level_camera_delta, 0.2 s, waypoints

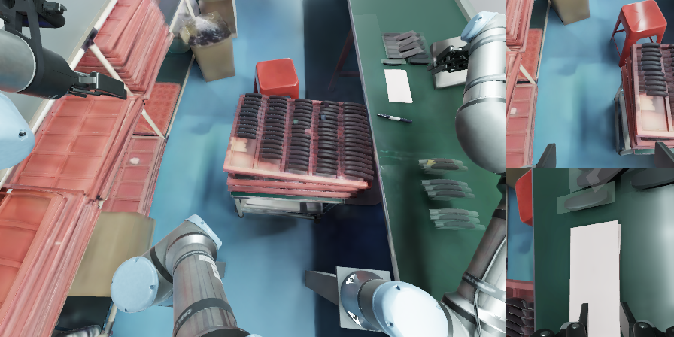R 687 650 699, -46 85 25, 86 50 -10, 31. L -331 335 328, 3 87 49, 99 2 -10, 88. Camera 758, -4 92 40, 100 5 0

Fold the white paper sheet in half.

R501468496500500500501
